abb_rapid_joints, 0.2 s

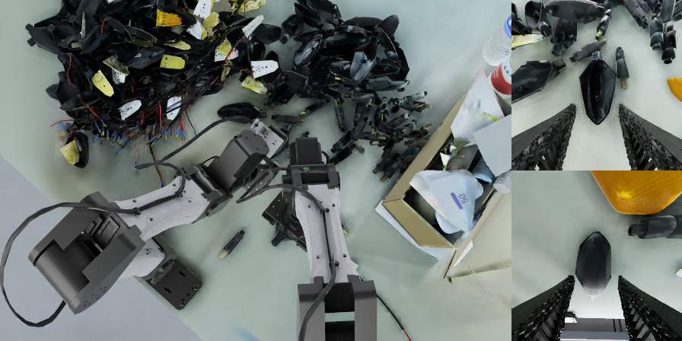R joints 43 116 79 -62 -9 41, 218 43 18, -22 0 -97, 2 -100 0, 62. L joints -6 76 22 3 -4 -5, 298 178 21, 63 0 -78, 0 -100 0, 60. Camera 77 6 1052, 18 15 -97, 65 -76 0
T_ROB_R: MoveAbsJ [43.3,115.5,78.6,-62.4,-8.6,40.9], vmax, fine, tool0;
T_ROB_R: g_MoveTo 61.8;
T_ROB_L: MoveAbsJ [-5.9,75.6,21.8,2.6,-4.1,-4.9], vmax, fine, tool0;
T_ROB_L: g_MoveTo 59.6;

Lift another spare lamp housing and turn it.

T_ROB_R: MoveAbsJ [43.3,115.3,78.4,-62.0,-9.0,40.6], vmax, fine, tool0;
T_ROB_R: g_MoveTo 62.5;
T_ROB_L: MoveAbsJ [-6.3,77.3,21.2,6.7,-5.2,-5.8], vmax, fine, tool0;
